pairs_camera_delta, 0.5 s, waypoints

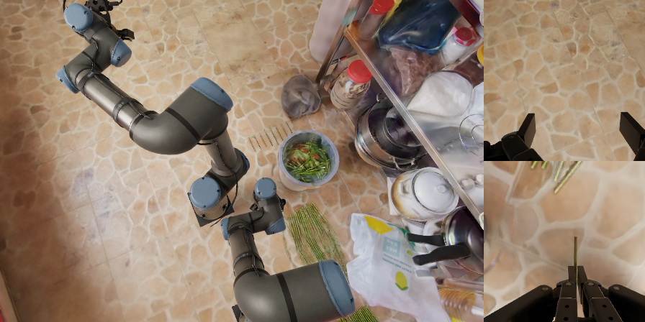R 83 184 1276, 0 30 95, -63 74 -23, 5. L -483 -478 1113, -4 -21 98, 100 -8 2, 87. Camera 1406, 0 -30 -95

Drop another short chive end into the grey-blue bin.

R: position x=+64 y=-100 z=-183 rotation rx=+0.2 ry=+0.0 rz=+0.1 grip=-1 | L: position x=+0 y=+0 z=+0 rotation rx=+0.0 ry=+0.0 rz=-0.1 grip=+1
